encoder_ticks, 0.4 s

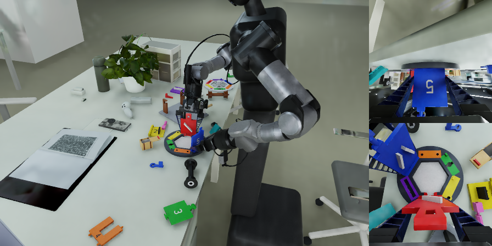R joints -39 -28 55 -100 -52 67 -123, 272 43 42, -4 50 -86, 100 9 1, 80. L joints 39 34 -29 -115 -58 2 -154, 195 150 38, 71 -36 -61, 45 89 0, 79. Camera -52 1177 834, 25 -80 -54, -96 -29 0
1600,1729,2678,915,1457,2814,648,80,2496,2436,1720,735,1391,2072,292,79

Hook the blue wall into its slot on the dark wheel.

1598,1731,2678,915,1461,2820,654,64,2496,2437,1720,734,1392,2073,292,93
